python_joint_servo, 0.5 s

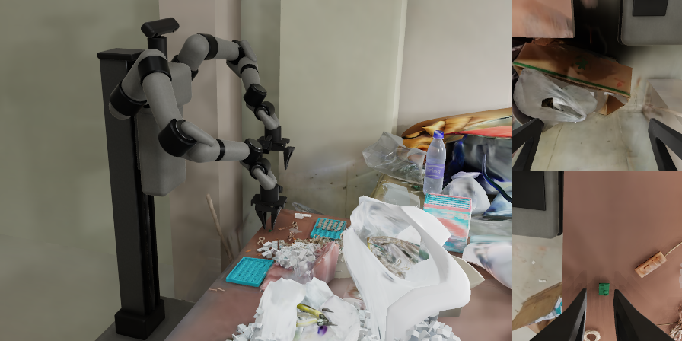R joints -47 32 -77 -106 -14 60 -56, 376 -51 19, 0 0 -100, 99 10 0, 22. L joints -53 73 -74 -141 -7 58 -57, 309 181 135, 2 -1 -100, -100 0 -2, 90. Camera 927 -1648 819, -33 88 -34, 94 35 0
right.servo_j([-0.813, 0.557, -1.343, -1.857, -0.238, 1.053, -0.983])
right.gripper.move(0.022)
left.servo_j([-0.928, 1.266, -1.289, -2.464, -0.130, 1.007, -0.996])
left.gripper.move(0.090)

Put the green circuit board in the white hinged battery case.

right.servo_j([-0.793, 0.548, -1.339, -1.834, -0.246, 1.038, -0.967])
right.gripper.move(0.023)
left.gripper.move(0.089)
